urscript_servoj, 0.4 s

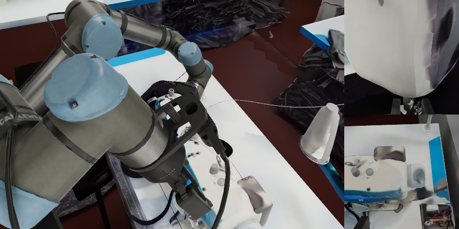R joints -73 -55 -111 -77 83 16, 382 -358 424, 49 -1 -87, -2 -100 0, 88. L joints -83 -144 -69 -124 58 167, 532 85 23, -72 -62 -31, -65 76 0, 26. Camera 213 -643 921, 29 65 -70, 91 -40 0
servoj([-1.2784, -0.9651, -1.9287, -1.3498, 1.4434, 0.2817]) # right
rq_move(0) # right
servoj([-1.4571, -2.5145, -1.2015, -2.1592, 1.0074, 2.9146]) # left
rq_move(180) # left

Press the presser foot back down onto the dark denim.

servoj([-1.4390, -2.5473, -1.1219, -2.2105, 1.0241, 2.9230]) # left
rq_move(179) # left
